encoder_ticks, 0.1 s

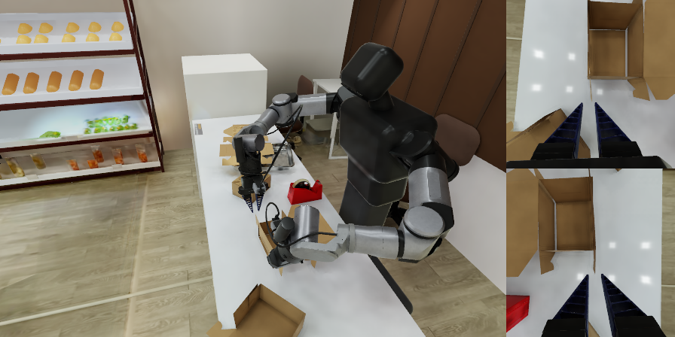R joints -81 -43 72 -70 -102 67 -144, 443 -50 102, -6 42 -91, 100 9 -2, 25. L joints -54 65 -46 -83 97 72 151, 422 226 102, 3 -42 -91, -100 -10 2, 25. Camera 658 762 879, -20 -80 -56, -97 24 1
1122,1562,2863,1247,891,2806,412,25,1433,2791,1520,1109,3148,2869,3762,25

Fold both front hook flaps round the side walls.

1123,1565,2862,1254,888,2806,408,25,1436,2792,1522,1110,3151,2868,3765,25
